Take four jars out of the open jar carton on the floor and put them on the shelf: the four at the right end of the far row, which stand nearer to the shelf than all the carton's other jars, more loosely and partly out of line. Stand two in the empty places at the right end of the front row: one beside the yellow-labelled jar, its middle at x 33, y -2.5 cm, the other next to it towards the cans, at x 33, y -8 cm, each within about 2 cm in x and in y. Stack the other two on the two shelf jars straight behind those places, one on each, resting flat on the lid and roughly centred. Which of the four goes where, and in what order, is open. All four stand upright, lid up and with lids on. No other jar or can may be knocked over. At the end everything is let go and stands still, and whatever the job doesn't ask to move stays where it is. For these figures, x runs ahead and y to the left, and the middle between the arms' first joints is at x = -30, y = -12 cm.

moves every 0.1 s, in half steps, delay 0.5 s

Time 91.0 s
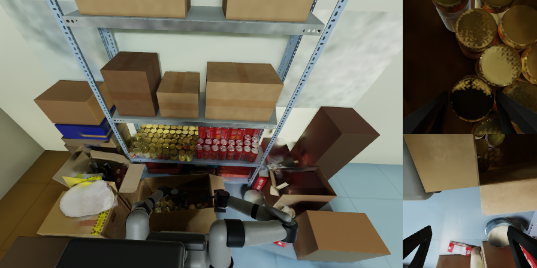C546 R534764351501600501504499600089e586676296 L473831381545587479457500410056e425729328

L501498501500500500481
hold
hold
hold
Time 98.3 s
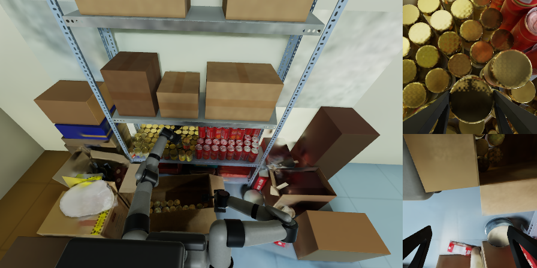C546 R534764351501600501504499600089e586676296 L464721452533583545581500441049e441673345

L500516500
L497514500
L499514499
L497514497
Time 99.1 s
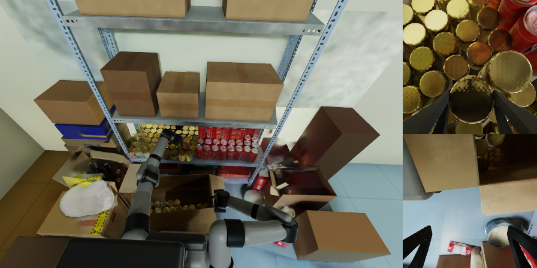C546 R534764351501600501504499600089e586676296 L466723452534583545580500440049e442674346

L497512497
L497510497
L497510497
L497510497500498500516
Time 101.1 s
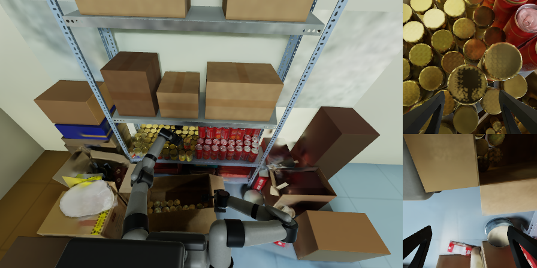C546 R534764351501600501504499600089e586676296 L465719448535582544579499439064e434674344

L443504444
L443504444
L450506446
L462506467
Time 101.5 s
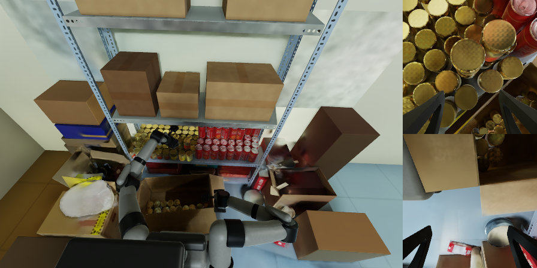C546 R534764351501600501504499600089e586676296 L459717437536582544579499438064e416678339

L469506472
L473502473
L477500472e476484474
L471500480e478482476
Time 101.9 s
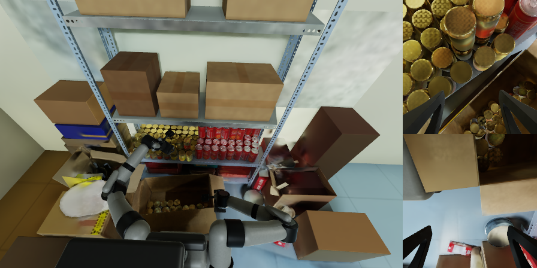C546 R534764351501600501504499600089e586676296 L451717426535582545579500439064e404680332

L479500484
L488494490
L489494494
L487500495
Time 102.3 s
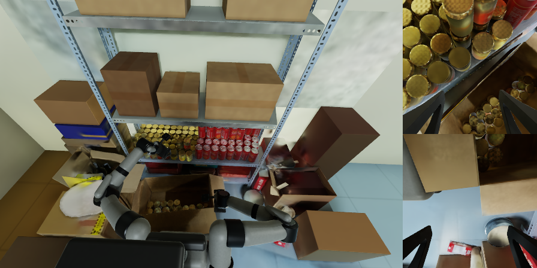C546 R534764351501600501504499600089e586676296 L448717420535583544579499439064e398681328

L490498495
L490496495
L490498495e493486490
L490498498e495486491
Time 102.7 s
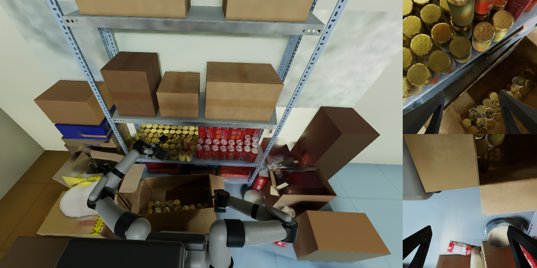C546 R534764351501600501504499600089e586676296 L445717416534583544580499439064e395678324

L492498500
L494494505
L497494506
L496496504
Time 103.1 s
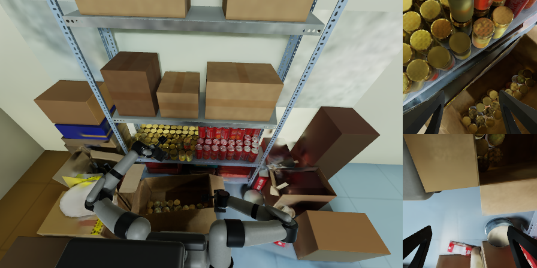C546 R534764351501600501504499600089e586676296 L444717415534583544580499439064e394678322

L497494506
L496496504
L497496503
hold
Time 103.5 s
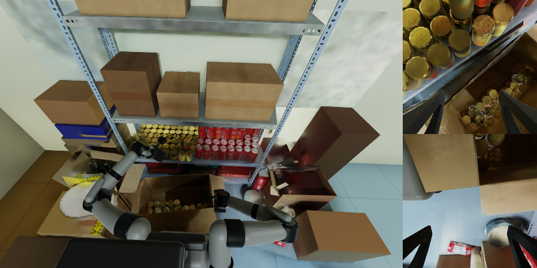C546 R534764351501600501504499600089e586676296 L443718414534583544580499439064e393677321

hold
hold
hold
hold
hold
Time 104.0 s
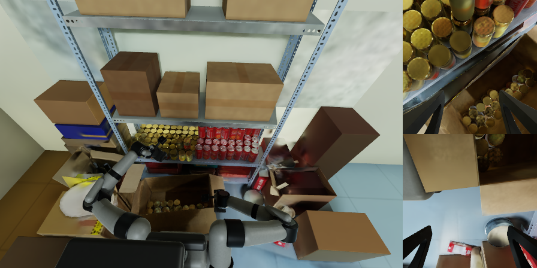C546 R534764351501600501504499600089e586676296 L443717414534583544580499440064e393677321

hold
hold
hold
hold
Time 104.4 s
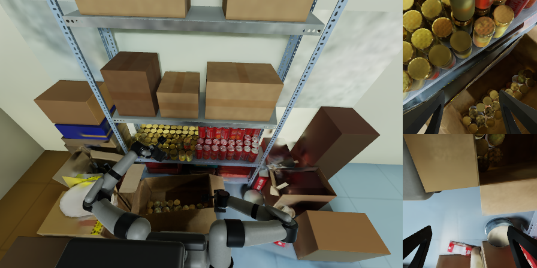C546 R534764351501600501504499600089e586676296 L443717414534583544580500440064e393676321

hold
hold
hold
hold
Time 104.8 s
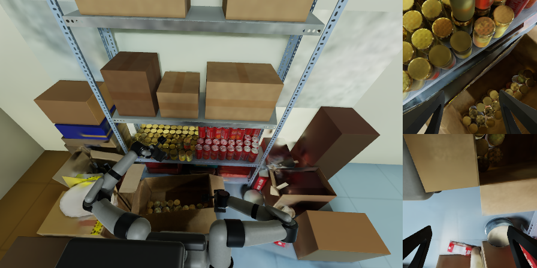C546 R534764351501600501504499600089e586676296 L443717415534583544580500440064e393676321

done
